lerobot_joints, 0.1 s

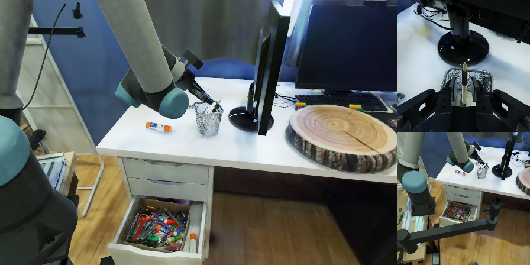R joints -149 -60 130 -205 -105 19, 463 361 147, 71 13 -69, 13 -99 -6, 24. Camera 237 -313 490, 23 79 -57, 96 -27 1
{"j1.pos": -149.1, "j2.pos": -59.8, "j3.pos": 130.3, "j4.pos": -204.8, "j5.pos": -104.5, "j6.pos": 19.2, "grip.pos": 28}

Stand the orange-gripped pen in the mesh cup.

{"j1.pos": -148.7, "j2.pos": -62.2, "j3.pos": 130.7, "j4.pos": -202.8, "j5.pos": -104.8, "j6.pos": 19.4, "grip.pos": 28}
